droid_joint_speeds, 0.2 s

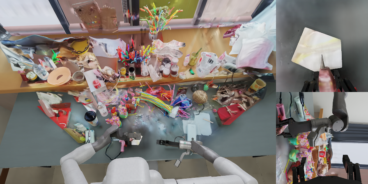R joints 13 83 -63 -101 -67 -31 -57, 259 -173 222, 20 98 -9, -3 10 99, 72. L joints -37 32 70 -96 4 47 -56, 321 22 18, -3 -34 -94, -100 7 0, 30. Camera 73 -28 1323, 46 -2 -89, -5 -100 0

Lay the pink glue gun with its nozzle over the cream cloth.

[0.00, 0.00, 0.00, 0.00, 0.00, 0.00, 0.00, 0.00, 0.00, 0.00, 0.00, 0.00, 0.00, 0.00, 0.00, 1.00]
